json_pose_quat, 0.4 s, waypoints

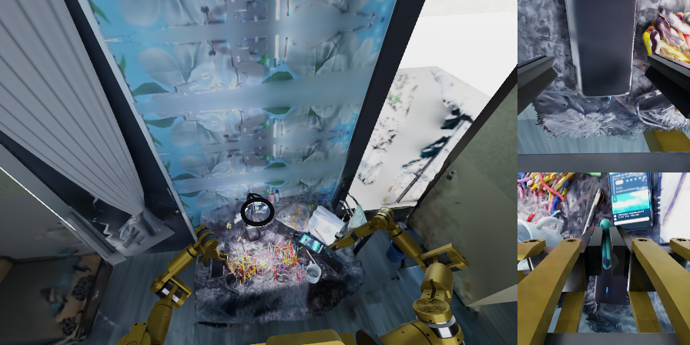R 475 -326 112, 15 39 -91, 67 -71 -20, 7. L 476 314 61, 0 1 -100, -4 -100 -1, 88. Camera -58 78 1318, 70 -4 -71, -9 -99 -3
{"right": {"position": [0.475, -0.326, 0.112], "rotation": [0.160, -0.915, -0.343, -0.141], "gripper": 0.007}, "left": {"position": [0.476, 0.314, 0.061], "rotation": [0.003, -1.000, 0.018, -0.002], "gripper": 0.088}}

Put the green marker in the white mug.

{"right": {"position": [0.404, -0.238, 0.153], "rotation": [0.199, -0.756, -0.587, -0.211], "gripper": 0.000}, "left": {"gripper": 0.087}}
